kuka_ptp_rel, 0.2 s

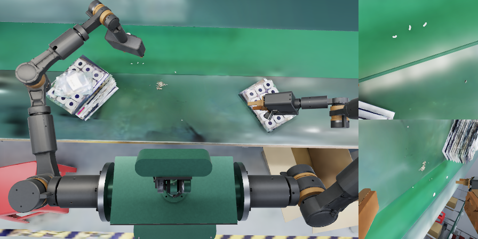R joints 55 68 61 122 57 65 100, 322 -303 224, 16 82 -55, -2 56 83, 48. L joints -14 80 12 -54 79 -78 156, 601 188 156, 23 -8 -97, -34 -94 -1, 71. Camera -45 -5 1122, 33 -1 -94, 0 -100 1

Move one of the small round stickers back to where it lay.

R: PTP_REL {A1 -3.16, A2 3.11, A3 5.11, A4 -2.82, A5 4.46, A6 -7.85, A7 -1.89}
R: GRIP(47.2)
L: GRIP(72.0)
